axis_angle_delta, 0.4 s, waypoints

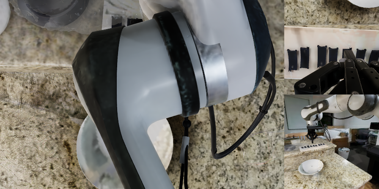R 719 184 191, 1 -3 -100, 2 100 -3, 2. Camera 554 222 803, 12 1 -99, 3 -100 -1

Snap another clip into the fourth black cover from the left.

position: 1.8 0.5 -1.7; rotation: 0.84 0.30 0.45 1.9; gripper: 0.1
